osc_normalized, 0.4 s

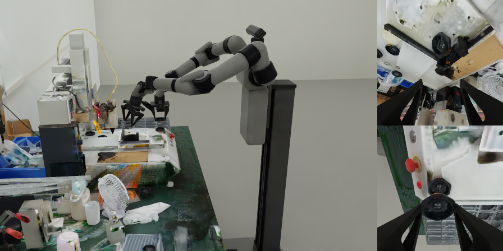R 432 -286 216, 0 -1 -100, 100 1 0, 51. L 591 -51 288, 34 3 -94, -56 81 -17, 63. Camera 496 1797 933, -10 -93 -34, -99 11 0

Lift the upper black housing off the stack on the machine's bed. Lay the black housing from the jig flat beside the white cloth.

[0.000, 0.000, 0.000, 0.000, 0.000, 0.000, 0.09, -0.021, -0.039, -0.059, -0.193, 0.053, 0.657, -0.42]
